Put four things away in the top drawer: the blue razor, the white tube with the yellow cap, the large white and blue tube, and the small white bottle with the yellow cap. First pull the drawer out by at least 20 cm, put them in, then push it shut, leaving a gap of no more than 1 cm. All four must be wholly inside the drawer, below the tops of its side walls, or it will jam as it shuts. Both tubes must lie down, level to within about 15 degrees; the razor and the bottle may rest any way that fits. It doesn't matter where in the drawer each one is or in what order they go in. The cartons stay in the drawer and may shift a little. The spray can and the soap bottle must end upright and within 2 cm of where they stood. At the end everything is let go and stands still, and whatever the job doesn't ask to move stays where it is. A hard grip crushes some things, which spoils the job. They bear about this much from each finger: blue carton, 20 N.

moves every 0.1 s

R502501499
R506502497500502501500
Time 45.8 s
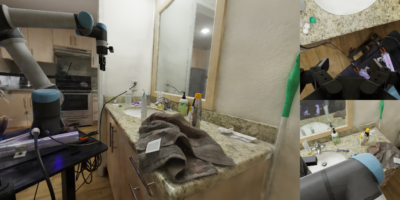C508 R409482478502600504520503402085

R513505494501503502500
R522508489502506504500
R532512483503508506500
R541515476504511508500
R549519469506513509500
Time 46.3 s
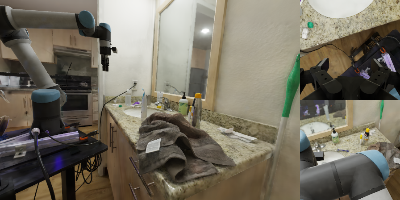C508 R416484475499600506514506401085

R556522460507515510500
R561525451509517510500
R565527441511520510500
R566528431513522510500
R566529420515523509500
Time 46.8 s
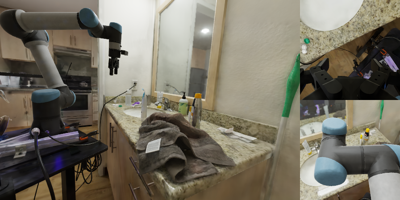C508 R436490460492598516494516401085

R564529410517525507500
R560529400518526505500
R555529390519528503500
R547528382520529501500
R532522407515522500500
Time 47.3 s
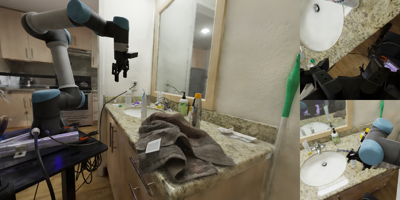C508 R455498430494593536467532411085

R525521403515523498500
R518521397515524496500
R512522386516526494500
R504522376517528491500
R495522372516529489500
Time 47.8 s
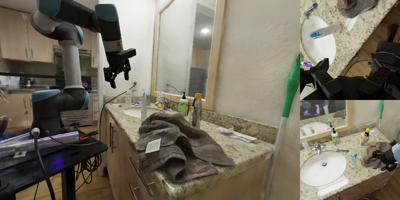C508 R461504398510586550449547428085

R492517402512523491500
R485516405511523491500
R479515407509522490500
R473515405509523489500
R468515405508523489500
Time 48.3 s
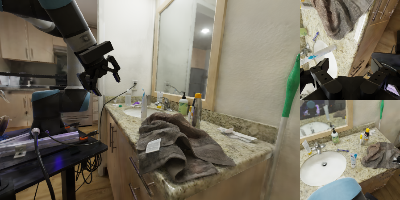C508 R457508367532578553439560448085

R464514411507523489500
R464513421505521490500
R465512433504518491500
R470510448503514492500
R477508463503510494500
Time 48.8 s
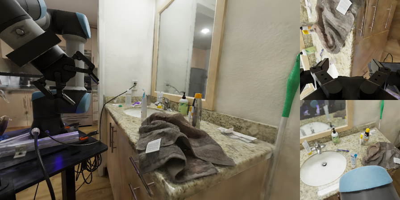C508 R448511345549572549437568463085

R485506477502507496500
R491504488502504498500
R496504495
R498503499
R499503501
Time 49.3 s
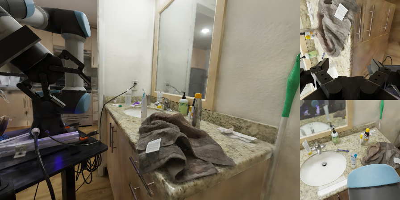C508 R445512339554570547437570467085

R499503501
R499503502
R500502501
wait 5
R502502499500499499500
R508508497502497497500
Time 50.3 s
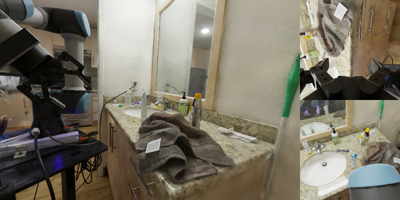C508 R445512339554570547437571468085

R517518494505494494500
R529531491508490490500
R540545489511487487500
R550560489514485484500
R558575491516484481500
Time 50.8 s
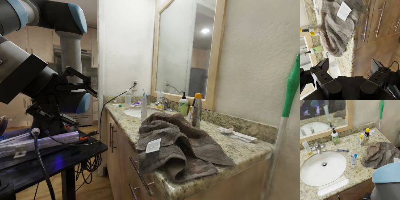C508 R454523336555558559448580469085

R563588496517485479500
R565599503518486479500
R564606510518488479500
R561610518517490481500
R554607523516493483500
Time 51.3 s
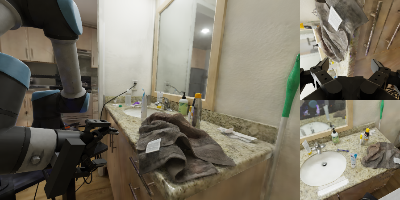C508 R473552338555533576471594480085

R546599527514495485500
R537585526511497488500
R527564522508498491500
R517542515505499495500
R510524509503499497500
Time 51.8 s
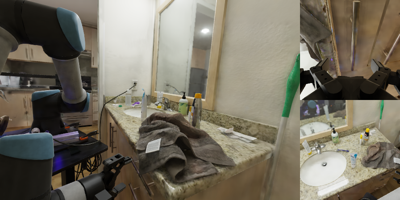C508 R483576345556518581482598491085

R506513504
R503506501
R502503500
hold
hold
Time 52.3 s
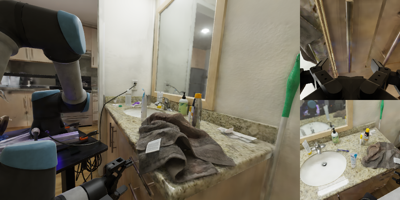C508 R483578346556517581483598492085

hold
hold
hold
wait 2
R503500505500500500460
R507501510500500500460
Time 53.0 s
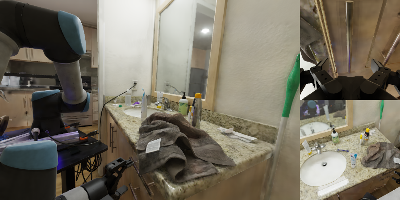C508 R484578346555517582483598491085

R510502514500500500460
R512503518
R513503519500500500460
R514503520499500500465
R514503520499500500477
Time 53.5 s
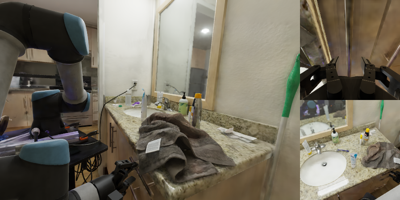C508 R487579350555517582483598492045

R512502519499500500477
R510502516499500501488
R509503514
R503503508498500504500
R497502502496500507500
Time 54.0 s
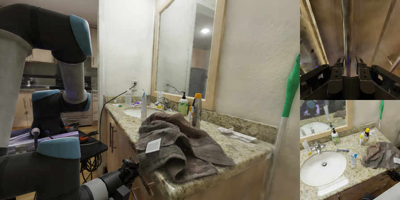C508 R490581355555518582482598491022

R490501497494499512500
R485500493492498516500
R483500492492498517500
R480500490492498518500
R479500488492498518500
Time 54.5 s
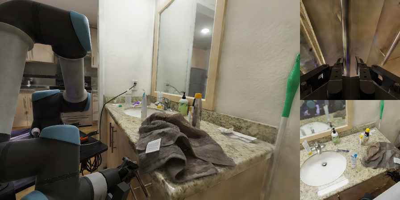C508 R487581354550532581468593483022

R477499487492498517500
R479499488493499515500
R478499488493499514500
R478499487493499514500
R477499487493499514500
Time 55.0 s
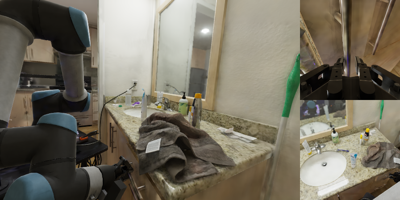C508 R481581350542545579454585476022

R476499486493499514500
R479499488494499512500
R479498488494499512500
R478498487494500511500
R477498487494500511500
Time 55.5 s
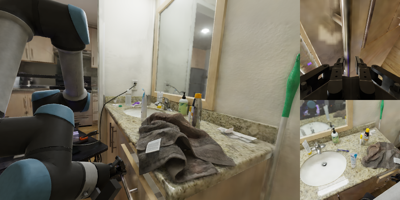C508 R475581347535555576443577471022

R476498486494500511500
R476498486494500511500
R480499489495500509500
R480499489495500508500
R479499489496500508500
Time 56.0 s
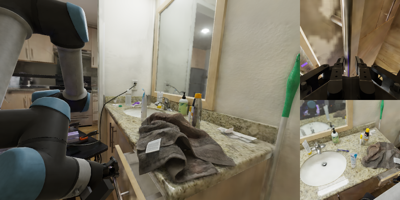C508 R469581344529562573436569467022

R478498488496500507500
R476498487496500508500
R476498487495501507500
R475498486495501508500
R475499487495501507500
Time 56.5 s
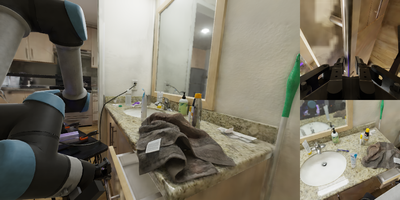C508 R463581340524567571431563464022

R480499489496500506500
R480499489497500505500
R480499489498500504500
R478499488498500503500
R477499488498500503500
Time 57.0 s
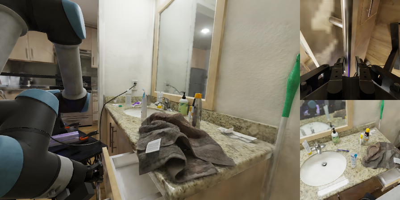C508 R457581337520569569428558462022

R476498488498500503500
R475498488498500503500
R475498488498500503500
R475498488498500503500
R480499490
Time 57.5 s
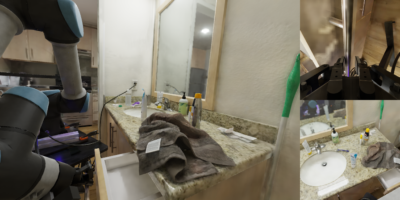C508 R451581334518571568426556461022

R480499490
R480499490
R478499490498501501500
R477499489
R476499489
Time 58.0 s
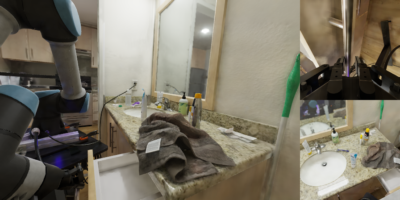C508 R445581331518572567426554461022

R475499488
R475499488498501501500
R476499489
R476498489
R476499489
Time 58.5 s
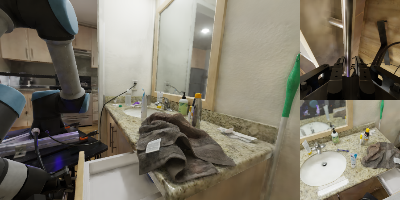C508 R439581327518573566425554461022

R475499488
R475499488499501500500
R475499488
R475499488
R475499488498501500500
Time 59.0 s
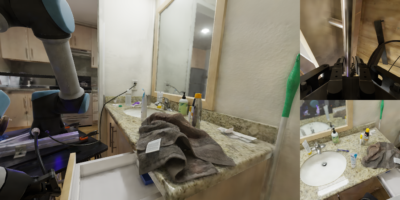C508 R432581324518573565425553461022

R479498490
R481498492
R483498493
R484485483
R485471474
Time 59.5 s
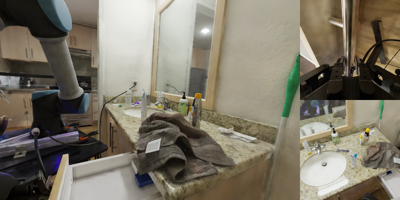C508 R427580321519574565425553461022

R492453484495495495540
R499439497491491489540
R506430512487487484540
R511425522484484481540
R509442521487487484540
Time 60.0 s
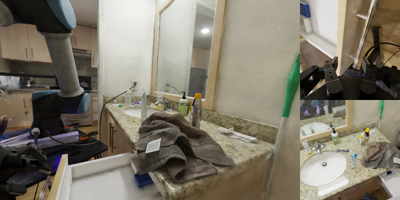C508 R427563320521577560435557449056

R507460517491491489525
R504477511495495494513
R502488506497497497513
R501494504
R500497503
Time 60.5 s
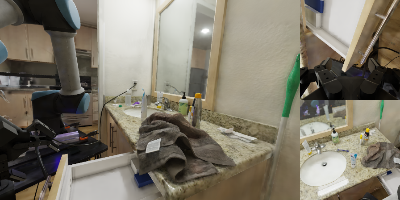C508 R429555323524579556443558442075

R500498502
hold
hold
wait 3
R503500501499500500500
R514499507496498498500
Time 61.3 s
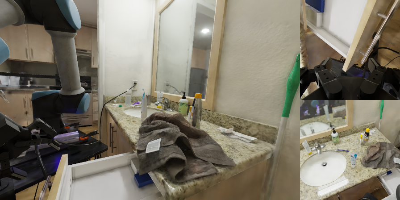C508 R429555324524579556444558441075

R529497516492494496500
R548494528486490493500
R566489543480485489500
R582484559476481485500
R593477577472477481500
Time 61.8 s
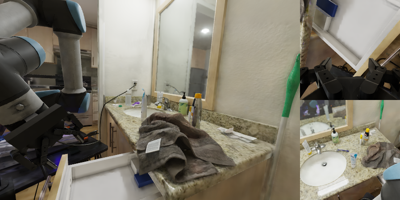C508 R444553334525585546456552427075

R574481565478481484500
R575475580477479481500
R574469596476476477500
R558474580481480481500
R558468599480477477500
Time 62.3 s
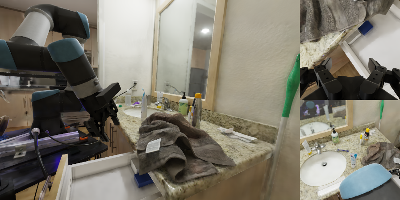C508 R467545358534589531484538409075

R553462615480474473500
R540469595484479478500
R534464611484476475500
R525460620485474473500
R516468597489479478500
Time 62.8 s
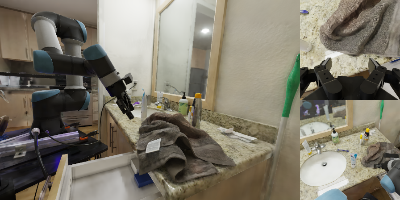C508 R479535390549583526515521403075

R509465605489478476500
R500465605490478476500
R494466604491478476500
R489469594493480479500
R488476573495484484500
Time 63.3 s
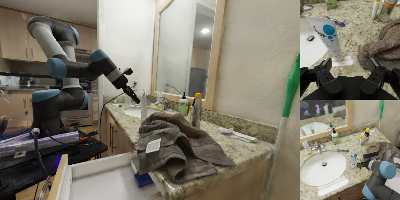C508 R480525421562572531540505408075

R490484548497489489500
R494491528498494494500
R497495514499497497500
R498498507
R499499503
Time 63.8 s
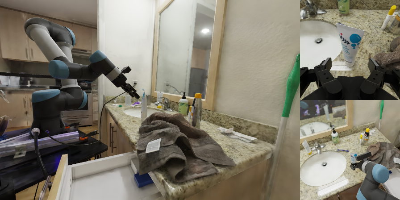C508 R477521430565568534546500411075

hold
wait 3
R504505501
R508509503
R511514505
R513517506
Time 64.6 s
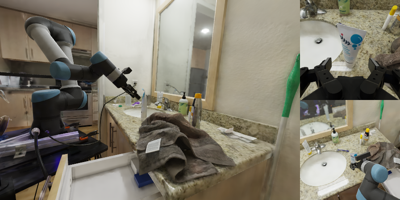C508 R478522431565568534547500411075

R514518507
R515519507
R515519507
R514517506
R515517505
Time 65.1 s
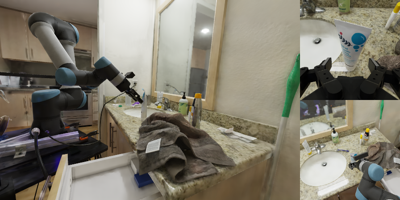C508 R482528433565568534547500411075

R515517505
R516517506
R516517506
R517518506
R517518506
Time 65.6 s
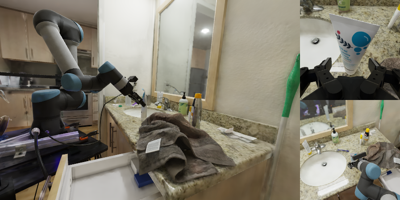C508 R487534435565568534547500411075

R517518506
R515516506
R513513505
R510510503
R508507502500500499460
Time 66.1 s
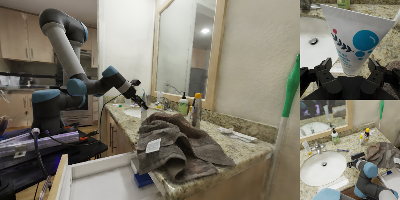C508 R490538437565568534547500411075

R505504500500500499460
R504503500500500500460
R503501499
R502501499500500500460
R502500499500500500460
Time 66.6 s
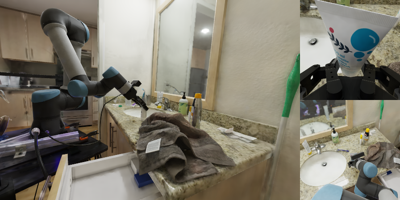C508 R491539438565568534547500412042

R501500499500500500460
R501500500500500500460
R501500500500500500460
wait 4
R499482500
R499465500
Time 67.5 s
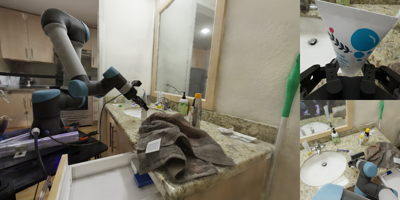C508 R492538437565568534547500412042

R493455484501505506490
R487450467501511512490
R481450451502516518490
R477451441502520522490
R474452436503521524490
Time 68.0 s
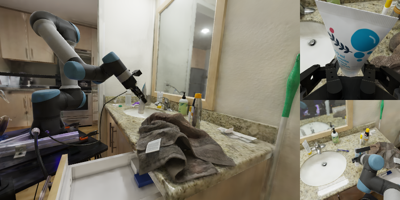C508 R488525427559576528536507407042

R472452434503522525490
R472452433503523525490
R471452432503523525490
R471452432503523525490
R471452432503523525490
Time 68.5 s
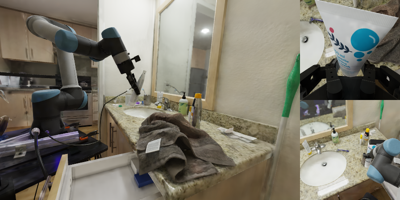C508 R481511407542589519510516402042

R477463449502517519490
R484474465501512513490
R490484480501507507490
R495492490500504504490
R497496494
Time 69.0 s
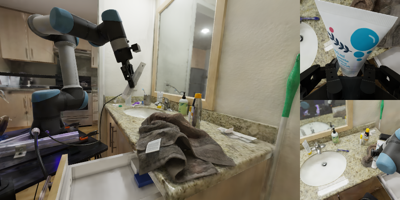C508 R477503397532594515496518402042

R498498497
R499499498
hold
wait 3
R501504497501501501490
R502512486503506506490
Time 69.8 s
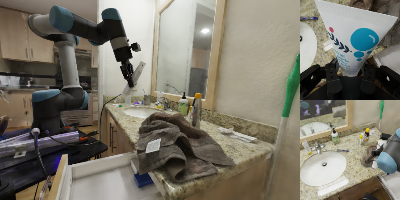C508 R476503396531594515494517402042

R502526469505514513490
R501542449508523522490
R497559430510532531490
R491575415512539539490
R483588405512545546490
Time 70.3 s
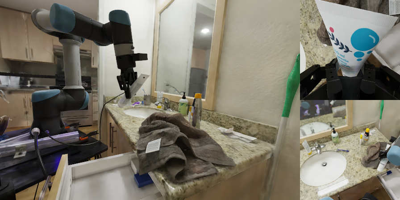C508 R476517380511598518465520409042

R484571425509535537490
R476577423508537541490
R468582422507537543490
R459590419507538548490
R465572436505530538490
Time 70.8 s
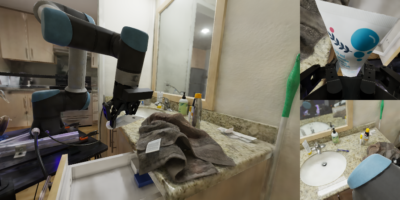C508 R469541355476593529426502432042

R460573439504528539490
R457571445503525538490
R455570449503523538490
R458563456503520534490
R466549467502515527490
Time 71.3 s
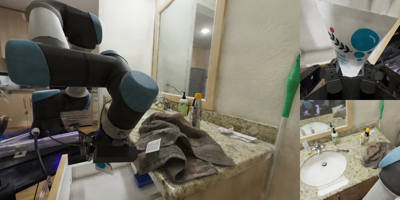C508 R458560339454579540416475452042

R477533479501510518490
R486519488501506510490
R492510495500503505490
R496505498
R498502499
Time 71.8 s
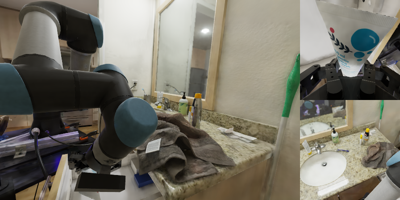C508 R453568334446572544417463459042

hold
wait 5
R500506501
R500512501
R500518501
R500522501
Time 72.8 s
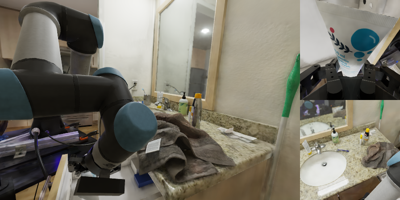C508 R453571334446571544417462459042

R499519501
R499520502
R499521502
R499523502
R499524502
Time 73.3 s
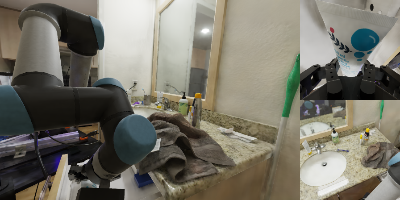C508 R453577334446571544417462459042

R499520502
R499517502
R499514502
R499510502501500500514
R499507502501500500513
